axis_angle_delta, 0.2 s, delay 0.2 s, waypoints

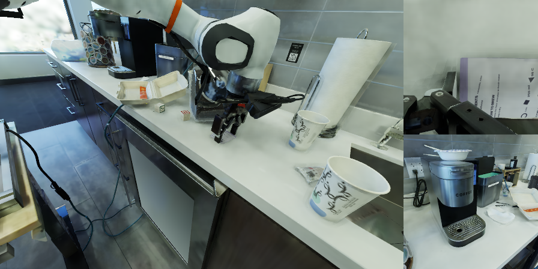R 603 -479 2, 1 10 -99, -100 7 0, 82. Camera 202 -706 298, 64 54 -55, 68 -72 9

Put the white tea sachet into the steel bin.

position: -0.2 0.2 -0.2; rotation: 0.99 -0.06 0.08 0.4; gripper: 7.6
